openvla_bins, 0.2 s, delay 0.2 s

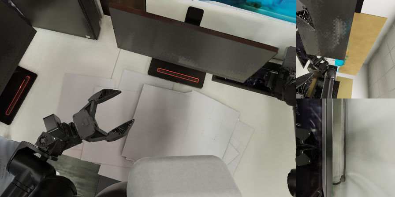R 499 -93 1168, 21 -21 95, 96 25 -15, 0. L -53 16 823, 89 -46 -1, 42 83 -37, 92. Camera 1129, 0 -21 -98

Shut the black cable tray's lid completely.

119 117 102 145 127 128 0 128 128 128 128 128 128 254
